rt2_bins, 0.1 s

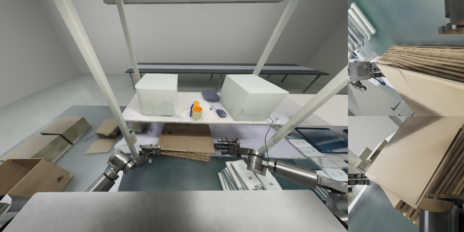R 508 -370 147, 31 95 -3, -8 5 100, 121, tips -60 -30 152, -100 -165 147, -77 -188 142, -6 -90 64. L 441 114 167, 23 -97 6, 22 -1 -98, 128, tips -62 47 147, -95 192 126, -73 218 120, -11 105 32. Base. Camera 56 1 860, 76 0 -65, -1 -100 0

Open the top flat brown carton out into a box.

0 128 128 128 128 128 128 0 128 128 128 128 128 128 128 128 128 128 128 128 127 129 128 128 128 128 2 128 128 128 128 128 128 128 128 128 128 128 128 128 128 128
